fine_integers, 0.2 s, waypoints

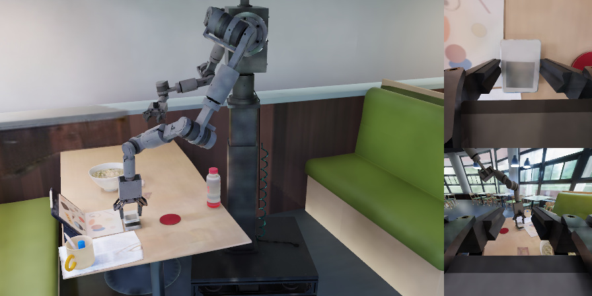R 491 -131 341, 9 99 -10, 100 -9 1, 44. L 549 317 49, 9 -26 -96, -95 -30 -1, 63. Base. Camera 226 1920 934, -4 -94 -34, -100 4 0
49149,-13087,34128,-13477,-12397,-12264,4436,54894,31705,4892,23906,-17481,3454,6285,0,0,0

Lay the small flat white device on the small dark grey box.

49157,-13103,34145,-13480,-12394,-12260,4526,54812,31652,4587,23906,-17481,3454,5183,0,0,-5
